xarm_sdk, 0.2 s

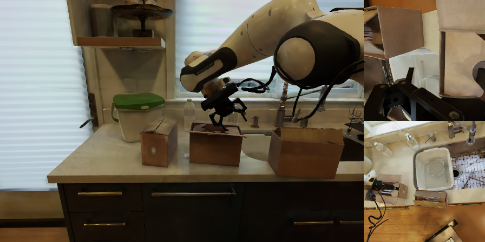R 578 -164 160, -40 -42 -81, 57 58 -58, 88. Camera 53 462 434, 79 -53 -30, -55 -83 0
arm.set_servo_cartesian([578.0, -163.8, 160.1, -144.5, 0.4, 135.7])
arm.set_gripper_position(850)

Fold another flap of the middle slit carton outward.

arm.set_servo_cartesian([566.9, -168.4, 156.1, -144.9, 0.2, 135.4])
